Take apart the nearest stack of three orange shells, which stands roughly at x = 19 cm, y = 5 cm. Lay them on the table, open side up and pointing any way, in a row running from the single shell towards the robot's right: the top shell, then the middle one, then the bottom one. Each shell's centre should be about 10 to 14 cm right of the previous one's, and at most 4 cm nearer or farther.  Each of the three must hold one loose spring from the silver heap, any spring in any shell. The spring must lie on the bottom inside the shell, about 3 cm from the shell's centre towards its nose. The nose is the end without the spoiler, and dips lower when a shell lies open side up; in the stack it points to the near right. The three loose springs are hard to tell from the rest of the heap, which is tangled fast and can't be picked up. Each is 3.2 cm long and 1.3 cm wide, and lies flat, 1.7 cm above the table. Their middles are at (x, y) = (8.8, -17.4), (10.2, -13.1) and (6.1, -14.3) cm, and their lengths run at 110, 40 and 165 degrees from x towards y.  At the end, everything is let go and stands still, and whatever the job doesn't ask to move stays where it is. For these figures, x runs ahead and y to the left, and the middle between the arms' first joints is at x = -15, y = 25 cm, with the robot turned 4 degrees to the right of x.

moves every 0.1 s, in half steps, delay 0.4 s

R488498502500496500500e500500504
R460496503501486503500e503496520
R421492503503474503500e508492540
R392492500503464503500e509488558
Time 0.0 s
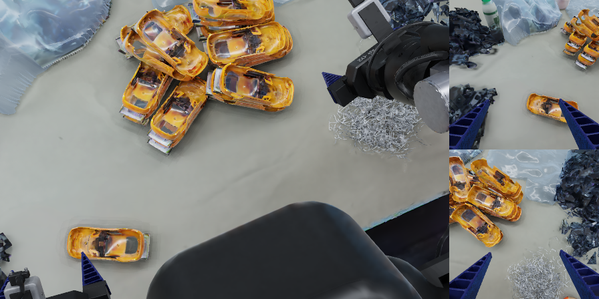C580 R549754333463581545579503561104e592713246 L436757254478559578597502526103e471692141

R375494489503456503500e509482575
R378500477503452499500e510474582
R392512463500450494500e508464587
R414522457497452490500e508458589
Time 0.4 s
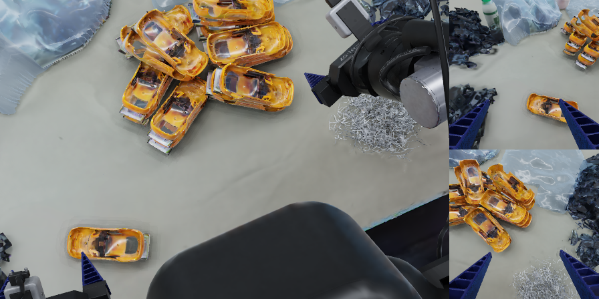C580 R538753333456580541571503571104e593712251 L436757254478559578597502526103e471692141

R444534456495458485500e507450585
R474542462497464481500e506446576
R503544471497470480500e506446565
R523542481497478480500e506448554
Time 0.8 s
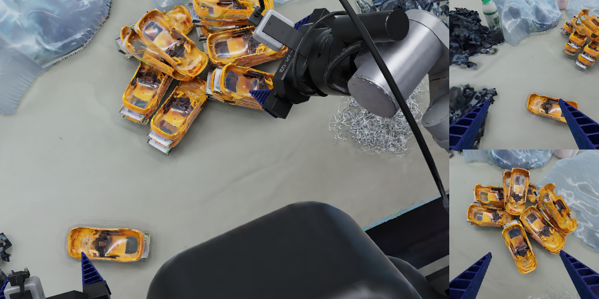C580 R514754328446581524543502590104e595706267 L436757254478559578597502526103e471692141

R532536491497484481500e505454543
R531526497497490486500e503466531
R521516502499496491500e502478518
R508506501e501492507
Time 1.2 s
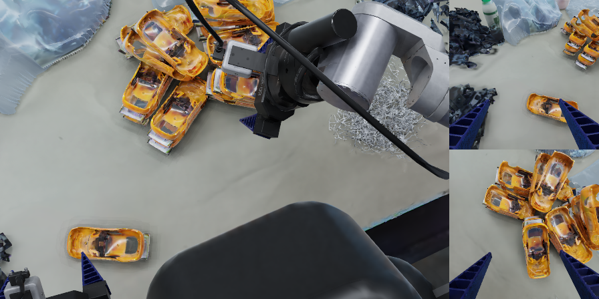C580 R511762321452588509520500598104e597696282 L436757254478559578597502526103e471692141

hold
hold
hold
hold
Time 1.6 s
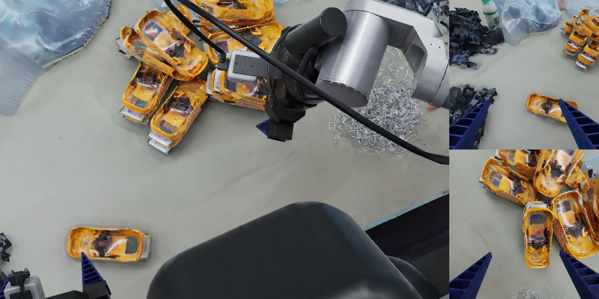C580 R516767320460591505514500599104e598690287 L436757254478559578597502526103e471692141

R496510500500500500460
R490522503500500500460
R487528501500498500460
R488528502500498500460
R487528501500500500460
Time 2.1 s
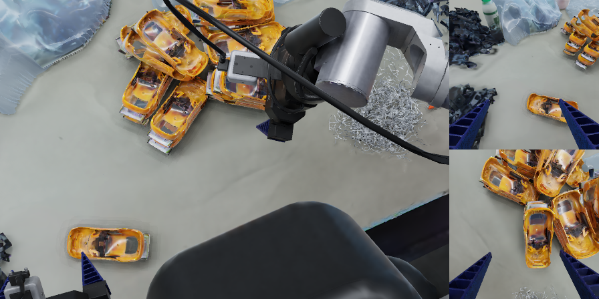C580 R516767320460592505514501599097e597690287 L436757254478559578597502526103e471692141

R487528501500500500475
R487524499500498500491
R491522501
R496510500502500501482
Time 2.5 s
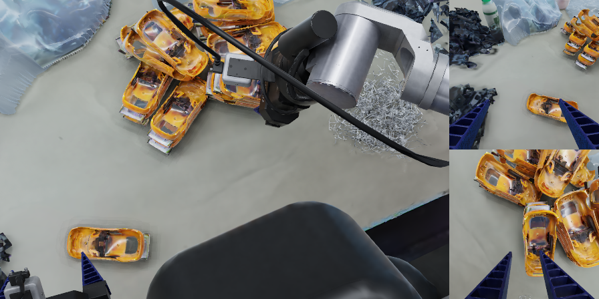C580 R513772320460592505514501599035e595692287 L436757254478559578597502526103e471692141

R498500499502500501482
R499498497500500500493
hold
hold
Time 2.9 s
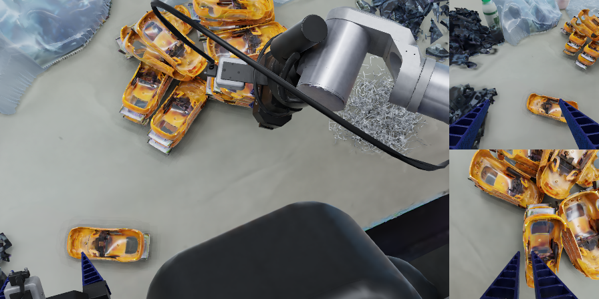C580 R511777321460592505513501599013e592695287 L436757254478559578597502526103e471692141

hold
R498480499
R497460497
R478444474500502500496
R464442451501504498496
R442466423500504496496
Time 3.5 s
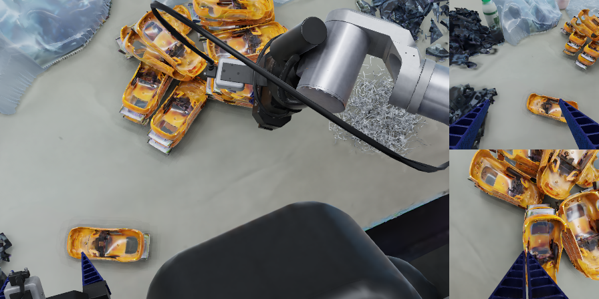C580 R512776320460592505514500599005e592695287 L436757254478559578597502526103e471692141

R432492406499508491496
R426506393497508490496
R427506396497508490496
R431506397497510490496
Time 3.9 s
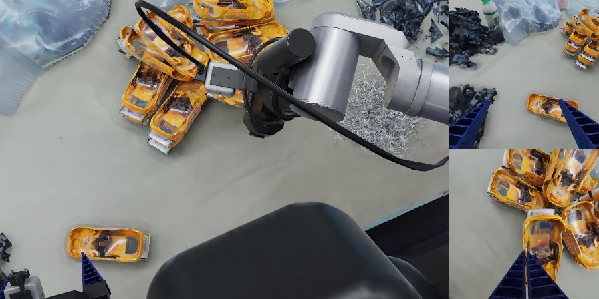C580 R507767314463593506518500598005e590694288 L436757254478559578597502526103e471692141

R430506399497510490496
R432512400496510490496
R433516402497510490496
R452544427499506493496e428504482
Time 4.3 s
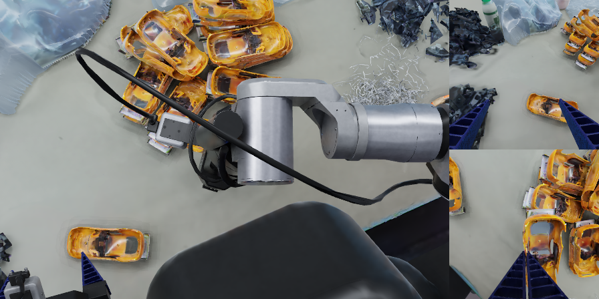C580 R493768293470595508526500597005e574703286 L436757254478559578597502526103e471692141

R467572448500502496496e454498490
R490578481
R496568490
R504552500
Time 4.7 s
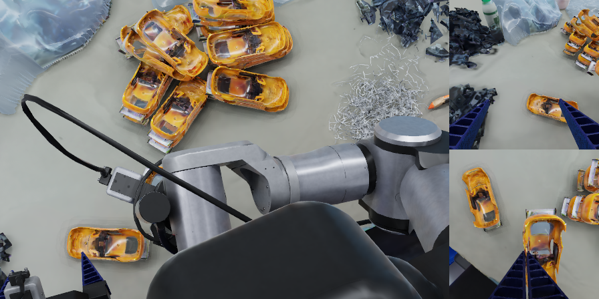C580 R479771274477597508534501594005e555709279 L436757254478559578597502526103e471692141

R501536496
R499518497e496496505
R499506497e497494507
hold
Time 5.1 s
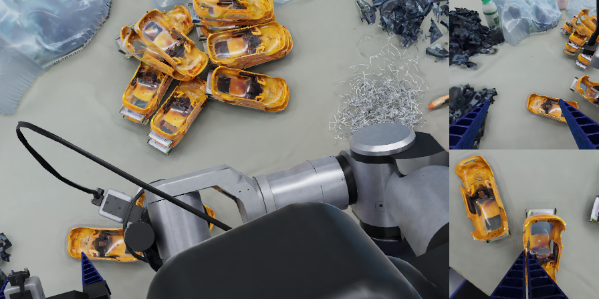C580 R477785270479597508535499594005e550709278 L436757254478559578597502526103e471692141

hold
hold
R500500500500500500514
R500500500500500500514
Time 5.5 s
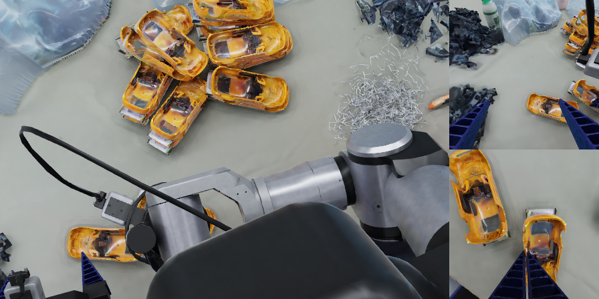C580 R477788269479597508535500594005e550709277 L436757254478559578597502526103e471692141

R502472501498500499511
R504446501
R515430534501496503500
R533430558503492503500e541462559
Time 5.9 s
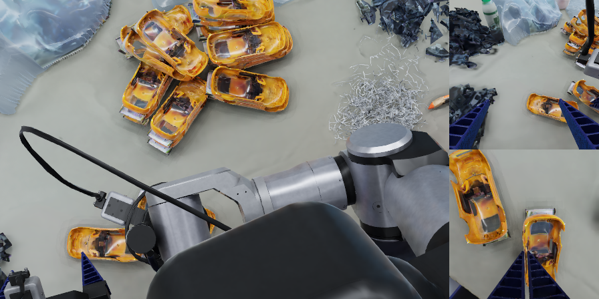C580 R477788269479597508535500594011e550709278 L436757254478559578597502526103e471692141

R552456590506490502500e565456563
R560482599505486504500
R569498607506488502500
R568498605506488502500
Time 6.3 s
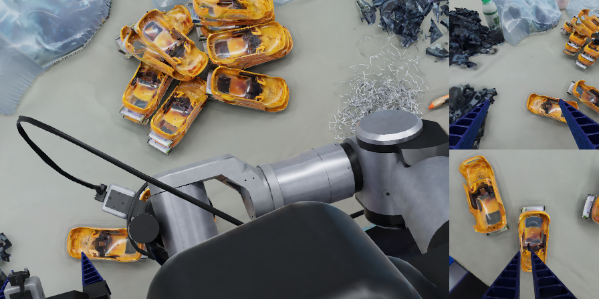C580 R480778273479597507533500594017e554706282 L436757254478559578597502526103e471692141

R565498601503488503500
R565498601503488503500
R560500593504490501500
R554500582504492501500
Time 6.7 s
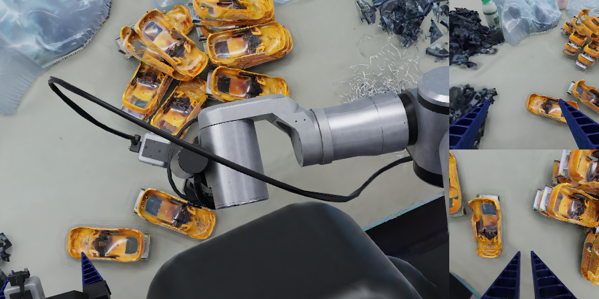C580 R493774293476597509523497597017e569698293 L436757254478559578597502526103e471692141

R542500562
R534500550
R516502524
R506500511
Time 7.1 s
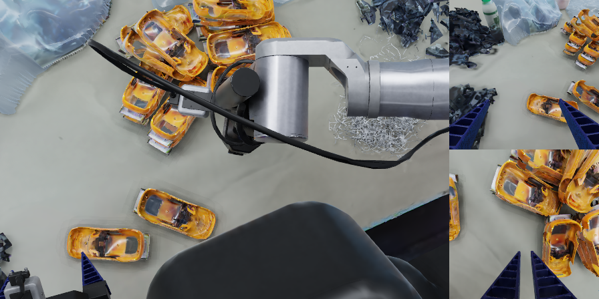C580 R505774313474596508514495599017e581689296 L436757254478559578597502526103e471692141

hold
hold
hold
R496516500
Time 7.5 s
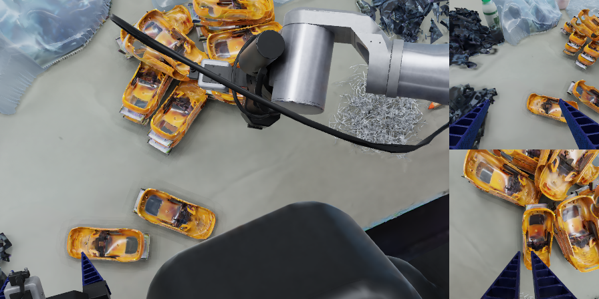C580 R511774321474596509513495599017e585686297 L436757254478559578597502526103e471692141

R491530501
R490538498
R491538501
R494532500
R498524499
R500512500500498500483
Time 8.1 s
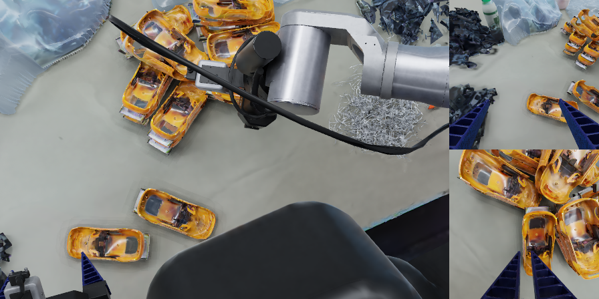C580 R509777321473596509513495599017e584688297 L436757254478559578597502526103e471692141

R501502498500498500483
R501500498500500500493
hold
hold
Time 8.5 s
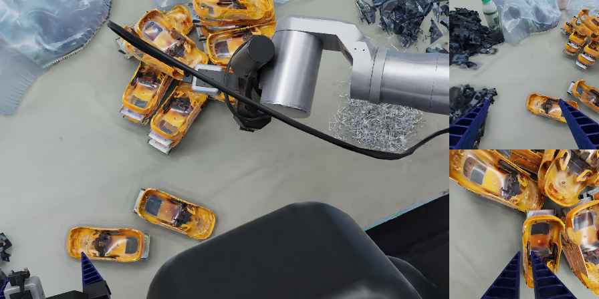C580 R508783322473596509513495599012e581691296 L436757254478559578597502526103e471692141

hold
R501478496
R501456496
R493436474500504500496
R488428450498508499496
R482452409496510499496
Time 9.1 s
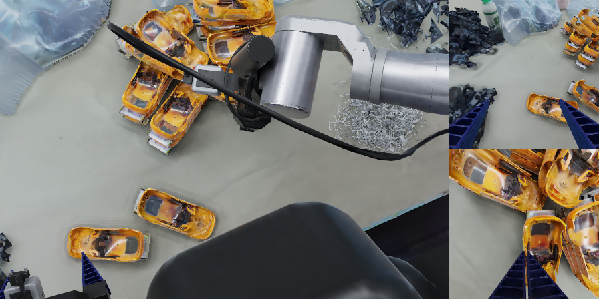C580 R508782321473596509513495599005e581690296 L436757254478559578597502526103e471692141

R482478389496514499496
R482500366492512499496
R484504369493512497496
R488534396494512498496
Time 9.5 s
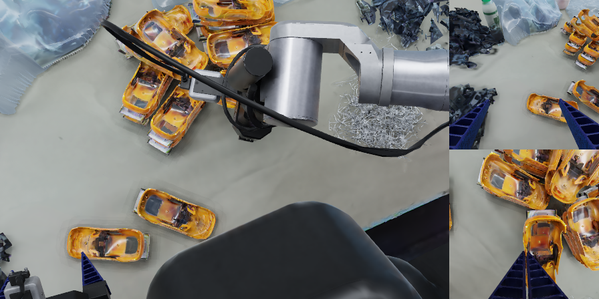C580 R508771314475596509519496598005e583688297 L436757254478559578597502526103e471692141

R488562418496510500496
R500574457496506499496
R499570480
R502554501
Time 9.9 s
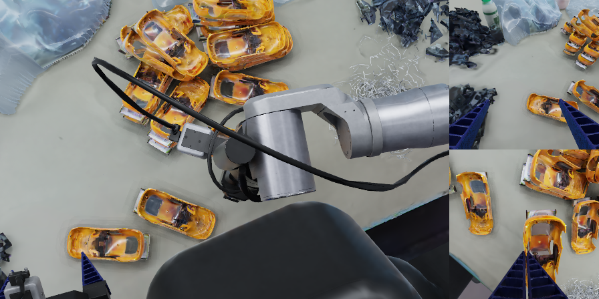C580 R504771290478597508530499595005e580695292 L436757254478559578597502526103e471692141

R501540496
R500520500
R501506498
hold
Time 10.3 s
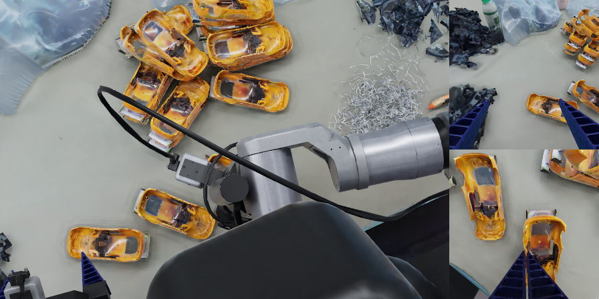C580 R504784282478597507533500594005e578702286 L436757254478559578597502526103e471692141

hold
hold
hold
hold
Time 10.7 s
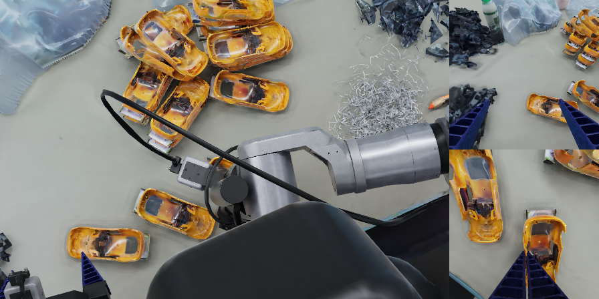C580 R504788282478597507533500594005e578703285 L436757254478559578597502526103e471692141

R498500499500500500514
R498500499500500500514
R501474507500500500511
R502448516
R508448561502494501500
R514462594502488501500
R523482621503486499500
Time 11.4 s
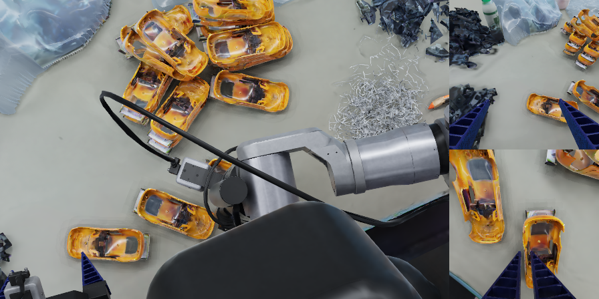C580 R504787282478597507533501594017e578702286 L436757254478559578597502526103e471692141

R519496624503486499500
R522502617503490499500
R519502602502492501500
R516500579500494500500
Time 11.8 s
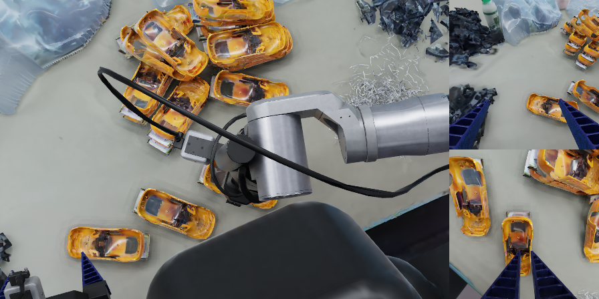C580 R506779294478597505525501597017e581696292 L436757254478559578597502526103e471692141

R513500565
R505498536
R503498514
hold
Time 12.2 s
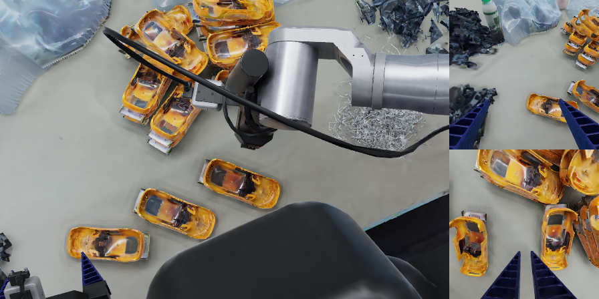C580 R510780314478597503516501599017e582689297 L436757254478559578597502526103e471692141

hold
hold
hold
R494514504
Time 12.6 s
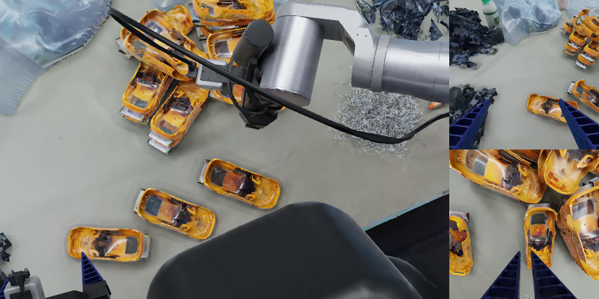C580 R512780320478598503516500599017e581688298 L436757254478559578597502526103e471692141

R490530504
R491538501
R494538500
R496532499
R498524499
R502512501501500498483
R503504499501500498483
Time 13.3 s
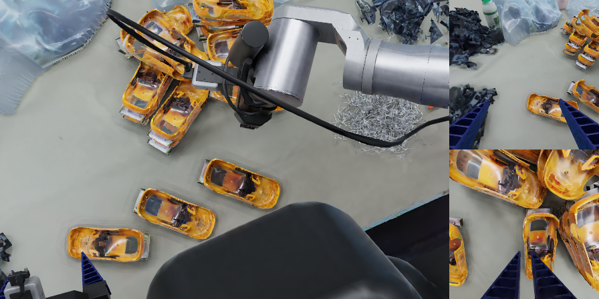C580 R509785321477597503516500599017e578690297 L436757254478559578597502526103e471692141

R501500498500500500494
hold
hold
hold
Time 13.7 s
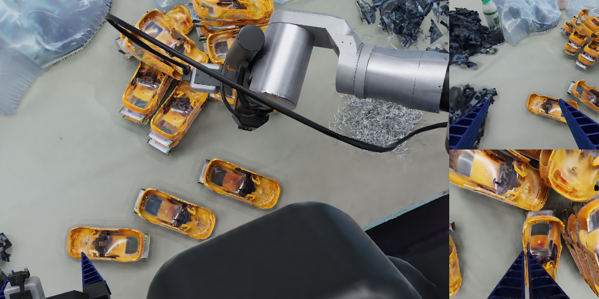C580 R509788322478597504516500599006e576692296 L436757254478559578597502526103e471692141

hold
R508482490
R516464483
R537466455500508500496
R559478429500518500497
R572494406498520499496
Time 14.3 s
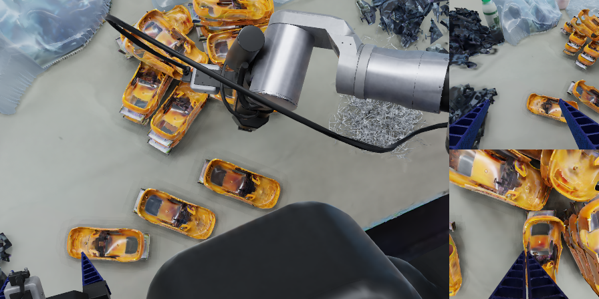C580 R509788321478597503516500599005e577691296 L436757254478559578597502526103e471692141

R570498405500520500497
R560510420500512500496
R548520433498506499496
R526526461
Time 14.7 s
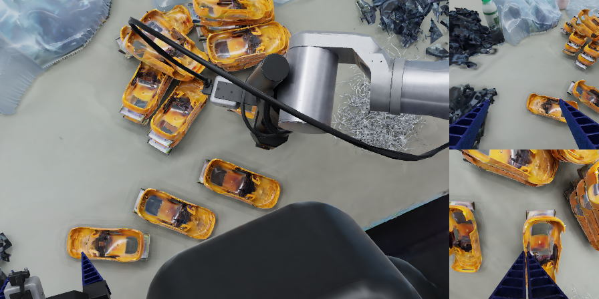C580 R518782311478597506525500597005e589689294 L436757254478559578597502526103e471692141

R513530477
R504518495
R501508496
hold
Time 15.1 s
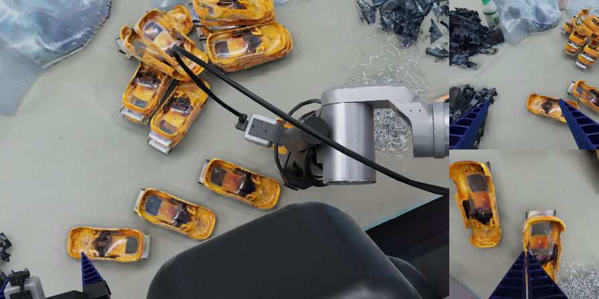C580 R530785297479597508534499594005e600689286 L436757254478559578597502526103e471692141

hold
hold
hold
R500500500499498502514
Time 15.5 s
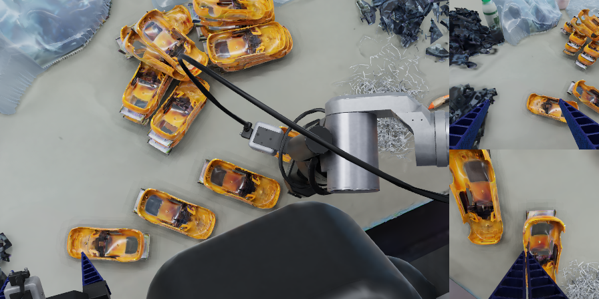C580 R531787295479598508534500594005e601690285 L436757254478559578597502526103e471692141

R500500500500498500514
R509478504500500500511
R512454507
R539454533498502495500
R561464552496502488500
R583482572498504484500
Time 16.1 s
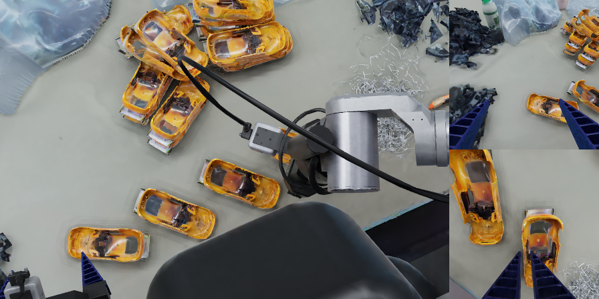C580 R531787295479597507533500594016e601689285 L436757254478559578597502526103e471692141

R589496574496504483500
R590504572496504483500
R583502572497504486500
R572508561496504488500
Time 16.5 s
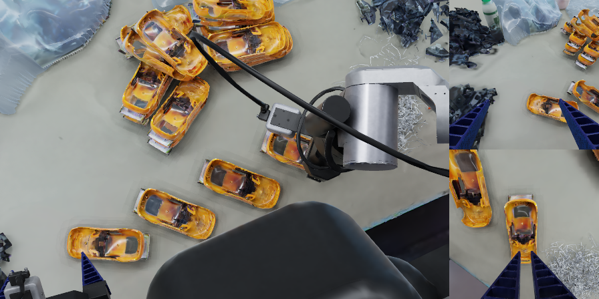C580 R540780302484599505534501594017e605681288 L436757254478559578597502526103e471692141

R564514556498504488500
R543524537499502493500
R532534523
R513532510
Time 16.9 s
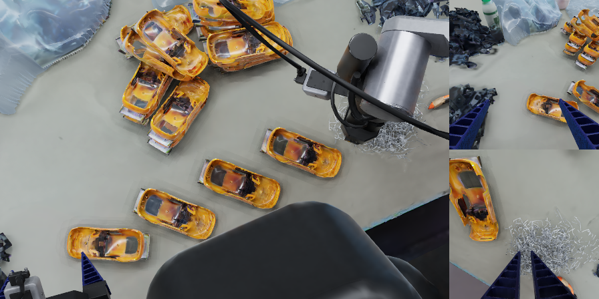C580 R558780315496600501536500593017e606675290 L436757254478559578597502526103e471692141

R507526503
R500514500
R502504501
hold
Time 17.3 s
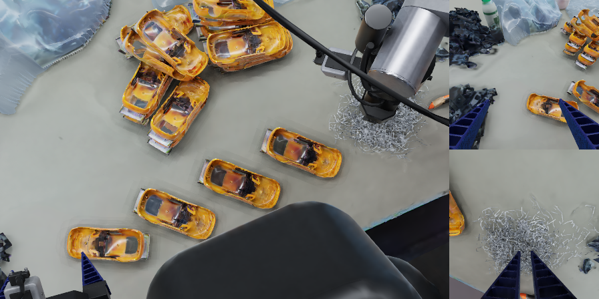C580 R566785322500600500537500593017e605676291 L436757254478559578597502526103e471692141

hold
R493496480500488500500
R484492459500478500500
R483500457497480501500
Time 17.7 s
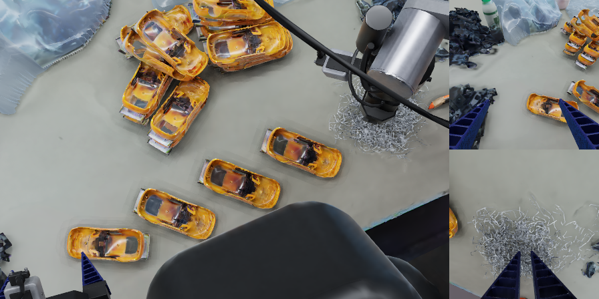C580 R567788322500600500537500593017e604678290 L436757254478559578597502526103e471692141

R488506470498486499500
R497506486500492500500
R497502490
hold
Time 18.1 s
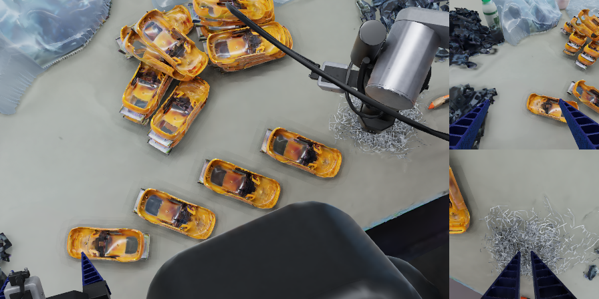C580 R564787318500600500529500596017e605677290 L436757254478559578597502526103e471692141

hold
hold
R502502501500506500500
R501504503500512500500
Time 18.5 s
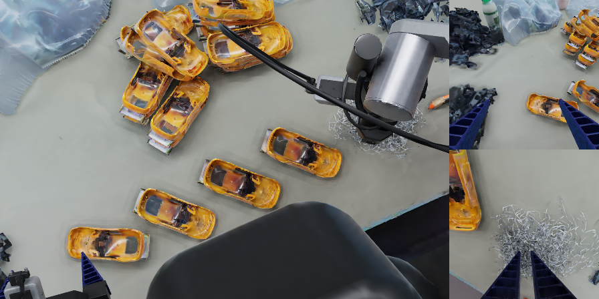C580 R564788315500600500524500597017e605678290 L436757254478559578597502526103e471692141

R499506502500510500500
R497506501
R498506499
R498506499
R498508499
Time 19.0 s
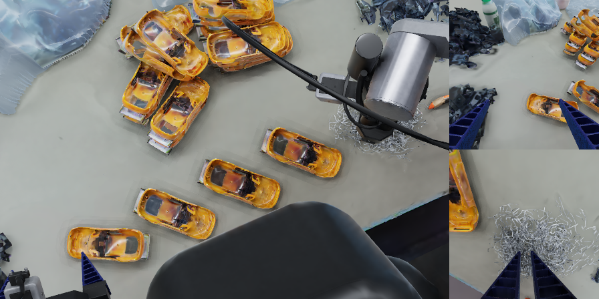C580 R564788315500600500528500596017e605678289 L436757254478559578597502526103e471692141

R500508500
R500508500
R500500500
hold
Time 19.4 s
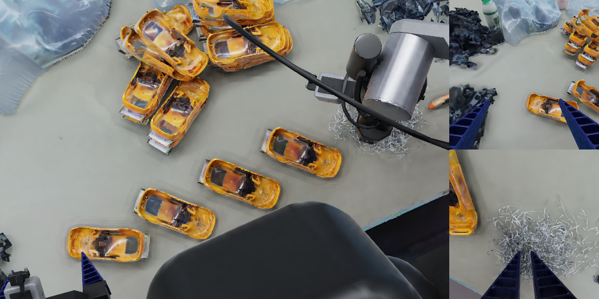C580 R564790315500600500529500596017e605679289 L436757254478559578597502526103e471692141

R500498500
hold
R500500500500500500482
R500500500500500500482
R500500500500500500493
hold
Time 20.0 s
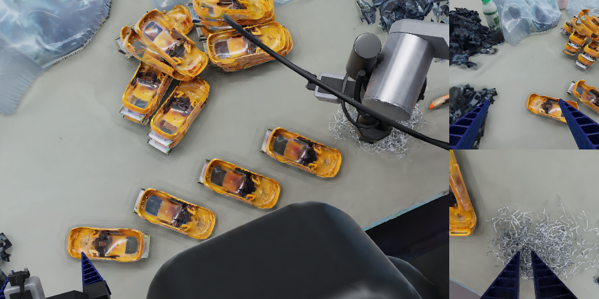C580 R564790315500600500529500596018e604679289 L436757254478559578597502526103e471692141

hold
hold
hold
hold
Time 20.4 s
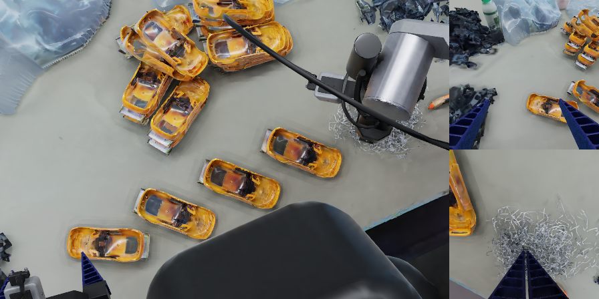C580 R564790315500600500529500596005e605679289 L436757254478559578597502526103e471692141

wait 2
R495476496
R490452494500502500496
R462448483499524502496
R436456470498544506496
R420474457497548507496
R418490457500548506496
R415498453498548506496
R418498452497550507496
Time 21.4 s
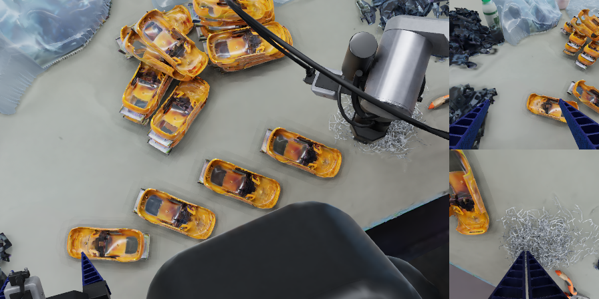C580 R560782312500600499542501591005e605677290 L436757254478559578597502526103e471692141

R419498455497550507496
R420498453498550506496
R418498452498548506496
R419498450497548507496
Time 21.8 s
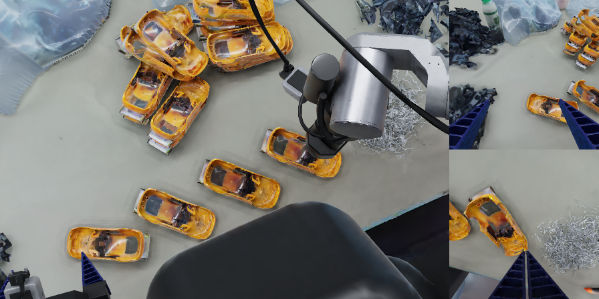C580 R543780303495600499572504569005e600683290 L436757254478559578597502526103e471692141

R422498454498550506496
R420498453496550505496
R420498453495550507496
R422498454498550506496
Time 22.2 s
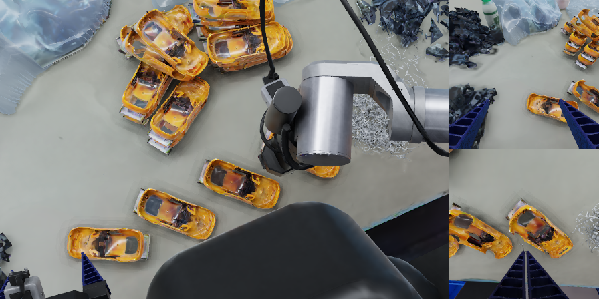C580 R527780293491600500592508537005e593693288 L436757254478559578597502526103e471692141

R422500452498550506496
R421500449496550505496
R429506452497538503496
R428510454499526504496
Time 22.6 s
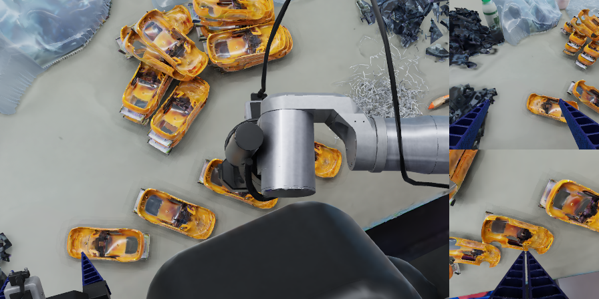C580 R510779284487599503599513500005e583703282 L436757254478559578597502526103e471692141

R451524466497512501496
R472534478
R491524494
R497508497
